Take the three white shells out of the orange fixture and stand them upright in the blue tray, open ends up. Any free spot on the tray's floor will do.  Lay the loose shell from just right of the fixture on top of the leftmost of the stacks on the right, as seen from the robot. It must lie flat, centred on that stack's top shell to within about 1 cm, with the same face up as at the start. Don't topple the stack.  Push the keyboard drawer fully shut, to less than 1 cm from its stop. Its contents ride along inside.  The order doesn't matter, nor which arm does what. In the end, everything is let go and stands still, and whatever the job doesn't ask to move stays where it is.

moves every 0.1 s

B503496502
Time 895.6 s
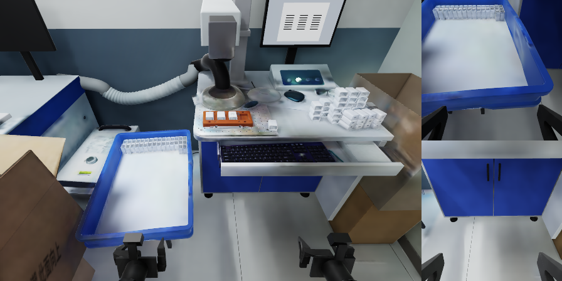C539 R578659325499536593600501501089e574648166 L453663324499539592600499502089e463649166 E500540

R500502500 L498498502 B506492501
R500503500 L498498501 B508488500
R500502500 L499498501 B510485500
L499498501 B511484500
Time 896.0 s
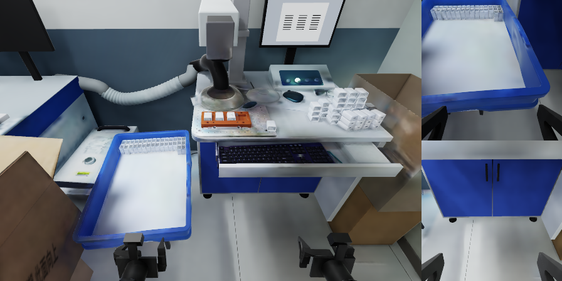C539 R577655323501536593600501498089e569645165 L452659325501539592600499499089e458645167 E500540

L498498501 B511483500
L499498501 B511483500
B511483500
B511484500
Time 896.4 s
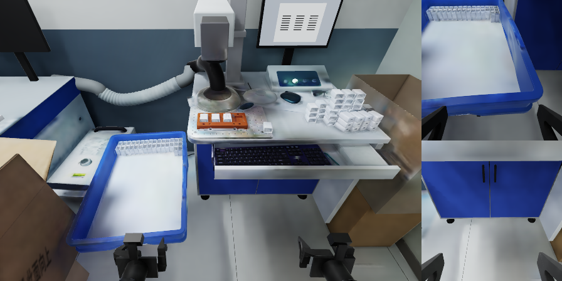C540 R577657323502536593600501498089e567646164 L452661326502539592600499499089e457647167 E500540

B511484500
B511484500
B511484500
B511484500
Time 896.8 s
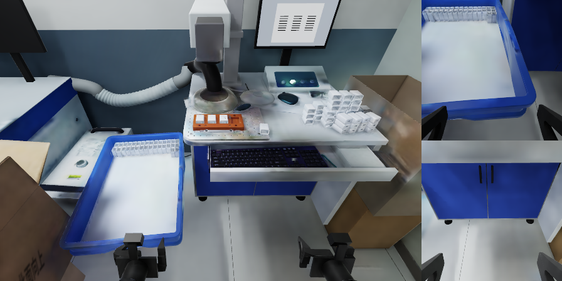C540 R576656321501536593600501499089e568645162 L451660322501539592600499500089e458646164 E500540

B511484500
B511484500
B511483500
B511483500
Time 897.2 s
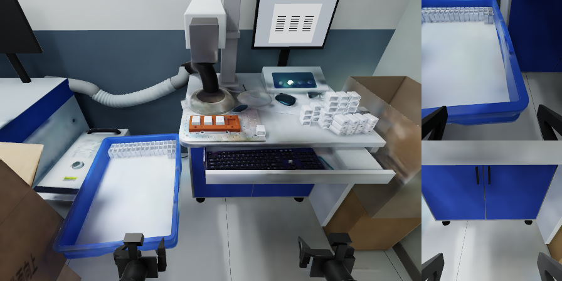C540 R575655323501536593600501498089e566645164 L450660325501539592600499499089e456646166 E500540

B511483500
B511484500
B511484500
B511484500
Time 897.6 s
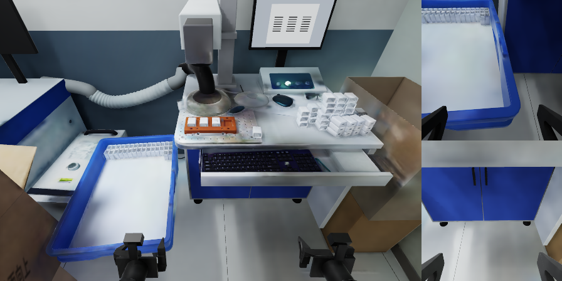C541 R578659321501536593600501498089e568649162 L453663324501539592600499499089e458649165 E500540

B511484500
B511484500
B511484500
B511483500
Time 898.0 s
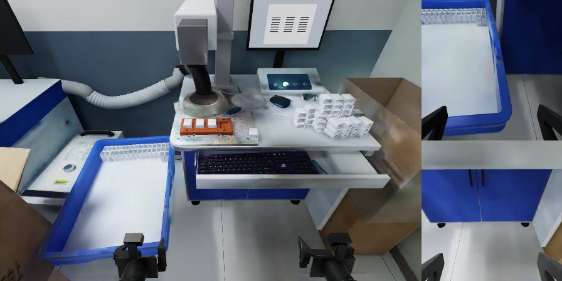C539 R576655323501536593600501498089e567645164 L451659326501539592600499499089e457645167 E500540

B511483500
B511483500
B511484500
B511484500
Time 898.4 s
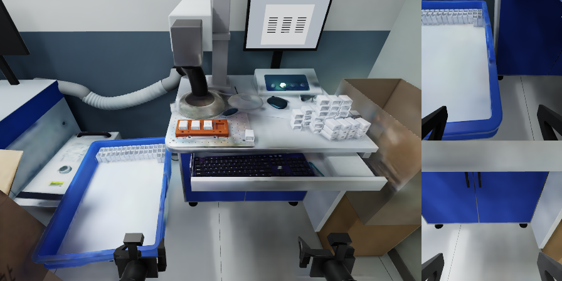C540 R578659324501536593600501499089e570648165 L453663326501539592600499500089e460649167 E500540

B511484500
B511484500
B511484501
B511484500
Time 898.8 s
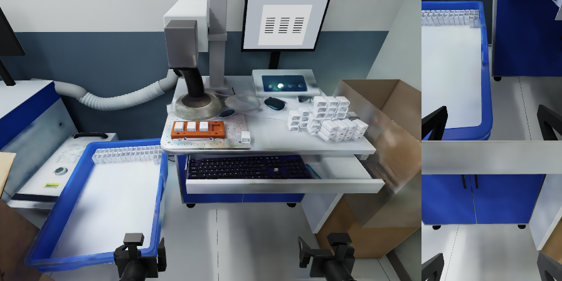C540 R575655319500536593600501499089e568644161 L450659320500539592600499500089e458645162 E500540

B511484500
B511483500
B511483500
B511483500
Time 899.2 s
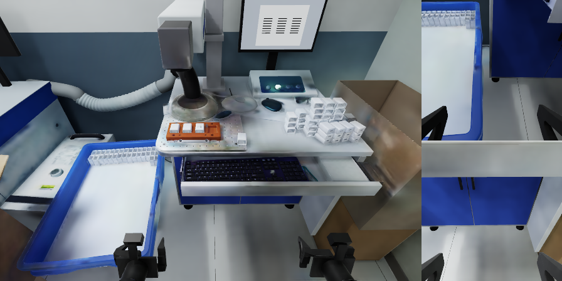C540 R575656328500536593600501500089e568645169 L450660329500539592600499501089e458646170 E500540

B508488500
B506492500
B503496500
hold
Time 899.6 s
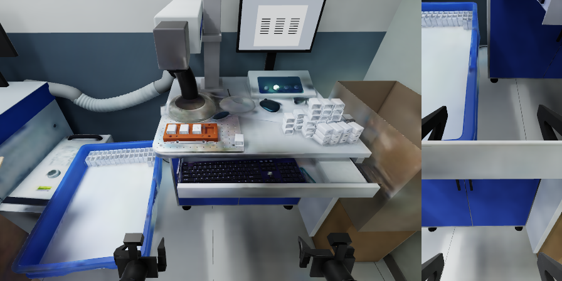C539 R580652323501536593600501498089e571641164 L454656325501539592600499499089e461642167 E500540

hold
hold
L500492505501500500460
L500484509502500500460
L502472517504500500468
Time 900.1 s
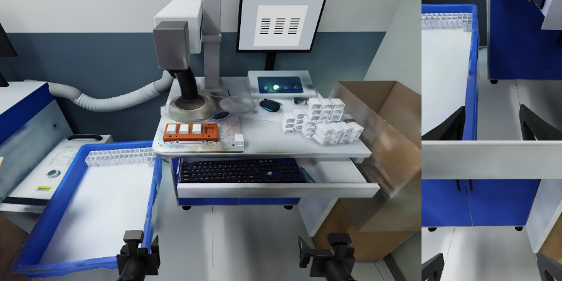C539 R580652323501536593600501498089e571641164 L455653327501538593600499499048e461643169 E500540

L503463523505500500489
L506456531505500500500
L509451536506500500500e495514543
L513451541506500500500e496514551
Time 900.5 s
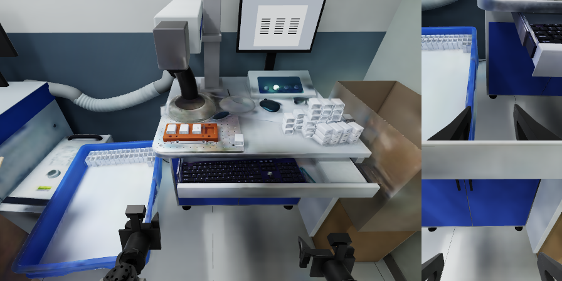C539 R580652323501536593600501498089e571641164 L457637339501532595600499500042e461647182 E500540

L514453543506501500500
L513460542504500500500
L513467540503500500500
L512474536
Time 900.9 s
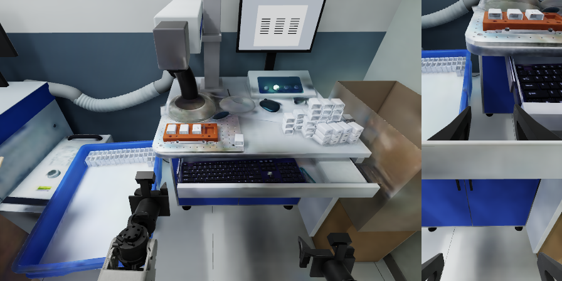C539 R580652323501536593600501498089e571641164 L463623354502527596600499498042e462651202 E500540

L511478533
L511481532
L512482532e499499541
L512483533499500500500e498497542
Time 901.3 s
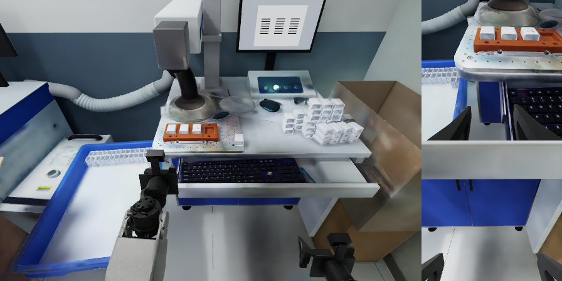C539 R580652323501536593600501498089e571641164 L468616367501528596600499499042e464651218 E500540

L512484534
L509485535499500500500
L511487535
L513489535498500500500
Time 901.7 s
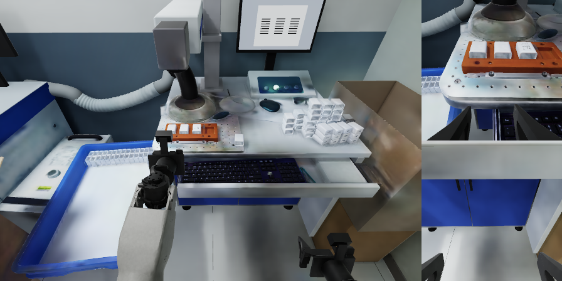C539 R580652323501536593600501498089e571641164 L472612380502530595600499498042e465649233 E500540

L512490535497500500500e500490541
L508491535497500500500e496489539
L508493534
L501496521499500501500
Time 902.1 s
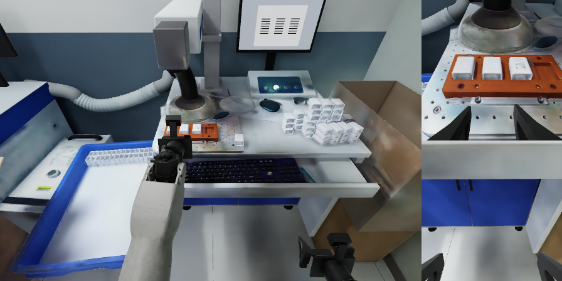C539 R580652323501536593600501498089e571641164 L476609393502533594600499498042e466645247 E500540

L501498513499500500500
L501499512498500500500
L503501514e493494515
L502498514e490494515
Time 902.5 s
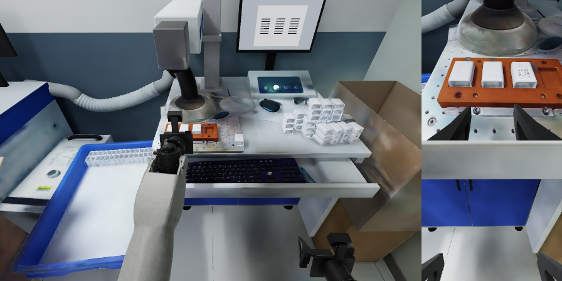C539 R580652323501536593600501498089e571641164 L477610397502536593600499498042e465643252 E500540

L502498513499500500500
L497499513
L500499509
L501499507e490496508
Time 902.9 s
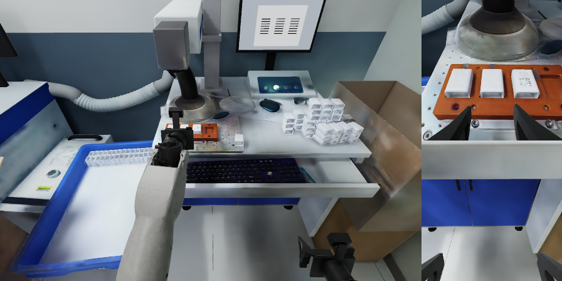C539 R580652323501536593600501498089e571641164 L477610401501536593600499499042e464642256 E500540

L501500507499500500500e489496508
L501500509
L495499509
L498500508499500501500
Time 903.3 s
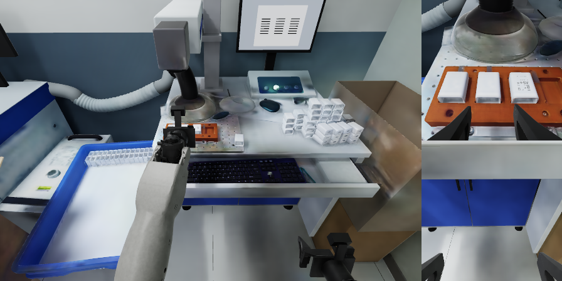C539 R580652323501536593600501498089e571641164 L478610404502537593600499499042e462640258 E500540

L499500508
L499499506
L500499503e492498504
Le493499502
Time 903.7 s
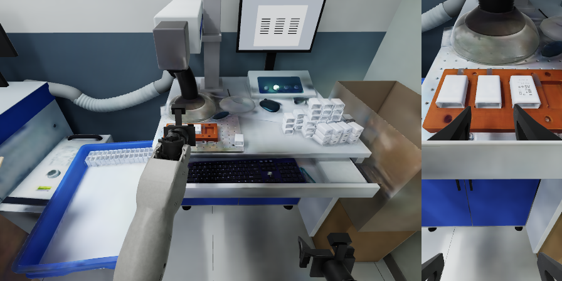C539 R580652323501536593600501498089e571641164 L478611406502538592600500498042e461639260 E500540

hold
L497499501
L499498501
hold
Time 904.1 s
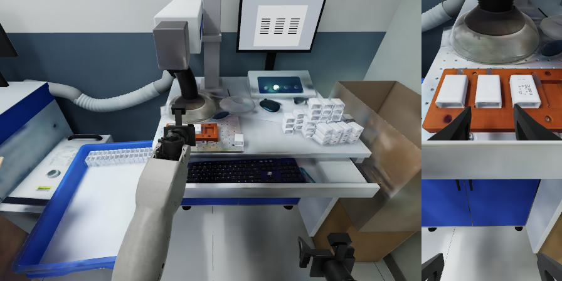C539 R580652323501536593600501498089e571641164 L478611406502538592600500498042e460639260 E500540

hold
hold
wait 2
L499503504
L498504509
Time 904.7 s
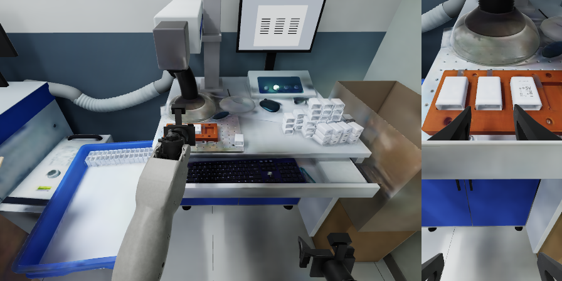C539 R580652323501536593600501498089e571641164 L478611407501538593600500499042e460639261 E500540

L497507513
L497507516
L498508516
L499508515e490494510
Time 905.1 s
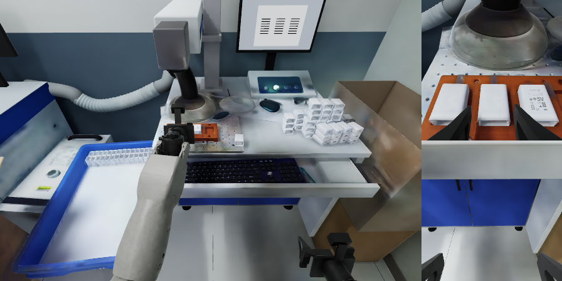C539 R580652323501536593600501498089e571641164 L477614413501538593600500499042e459637264 E500540

L500508512e489494508
L497508510
L496507507
L499505505
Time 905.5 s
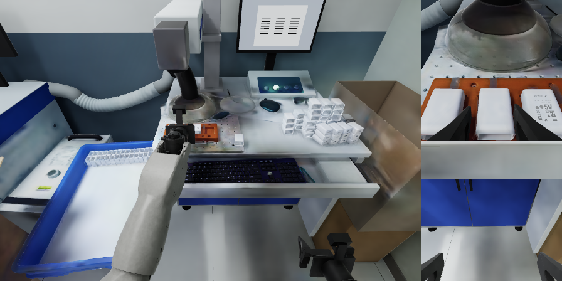C539 R580652323501536593600501498089e571641164 L477617416501538592600500499042e457636267 E500540

L500502503500500499482
L500500501500500499482
L501500500500500500492
L499501500500500500493
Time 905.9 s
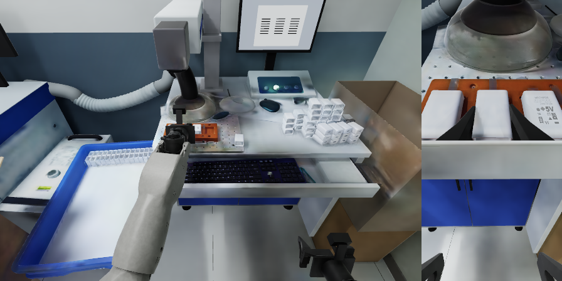C539 R580652323501536593600501498089e571641164 L477617417502538593600500498033e457635267 E500540

L499500500500500500493
L500497499
L500493499
L500487500e493496506
L500481500e492494508
L499476501
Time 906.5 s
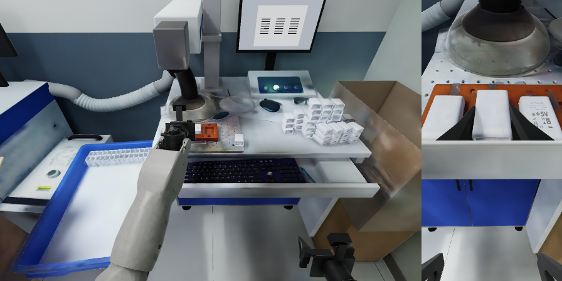C539 R580652323501536593600501498089e571641164 L477613417501538592600500499033e455634269 E500540

L499474500
L500484500
L500493500
hold
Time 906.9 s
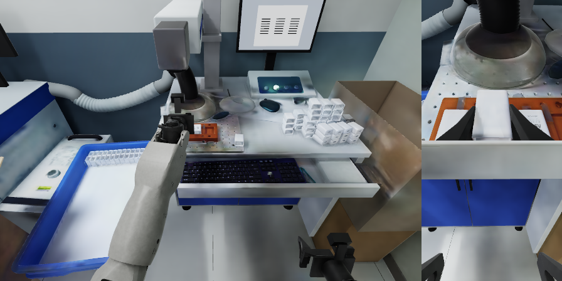C539 R580652323501536593600501498089e571641164 L476607417501537593600500499033e455633271 E500540

L501502499
L500502499
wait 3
R497496507501500500460 L493500496500502502490
R494491514502500500460 L486499492500504504490
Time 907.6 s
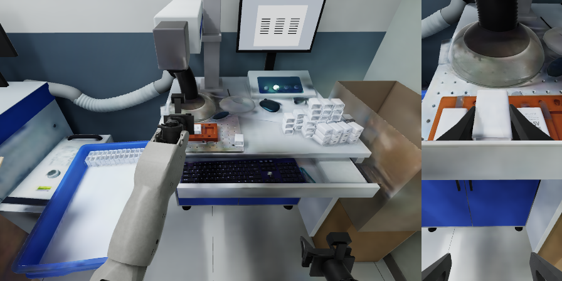C539 R579651324501535594600501498064e571642166 L476607417503538593600501496033e452633270 E500540

R491486523503500500460 L474498487500505507490
R490483527504500499460 L465498485500506509490
R491484530504500499472e506511530 L463498483500507509490e436492486
R491485531504500499488e507511531 L461499483500507510490e432487486
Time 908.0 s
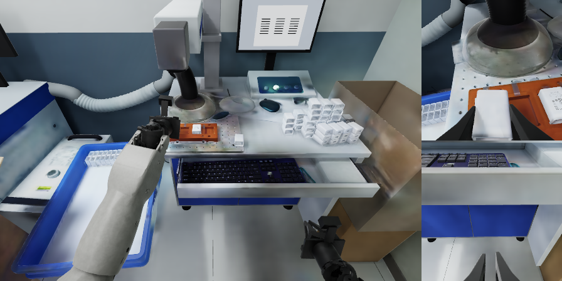C539 R575646334501531595600501498010e570646175 L465606411508538592599510487033e435631266 E500540

R492486533504499499500 L462498482499509511490e430481485
R495487534504500499500 L459497480498511512490e428476483
R496490531504500500500 L456497479496512513490e424469482
R496492529504499500500 L454497477495512514490e422462481
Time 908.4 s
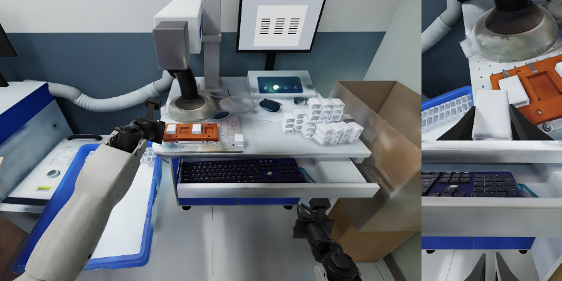C539 R574642346501526596600500499010e571649187 L455606406514542590595520476033e415625262 E500540

R498495523 L453500475493513515490e421454480
R498497519 L452502473492514516490e420446479
R499498514 L450506471489515517490e422440479
R499499512e506502512 L448508469487516518490e424434478
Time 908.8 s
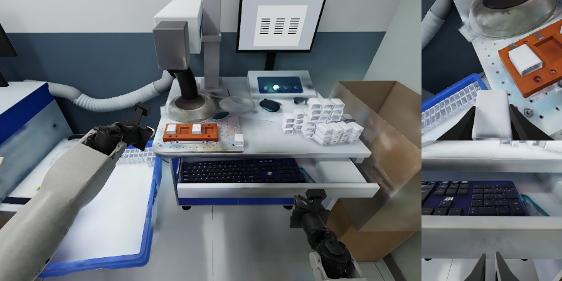C539 R573641353501525597600500499010e572650194 L445609399520551584588529462033e397614258 E500540

R499500512e507502512 L448513467485516518490e430432479
R499499513 L448518465484515518490e436432479
R501498514 L449522465483514518490e444436480
R501498515 L450526465482512517490e453441481
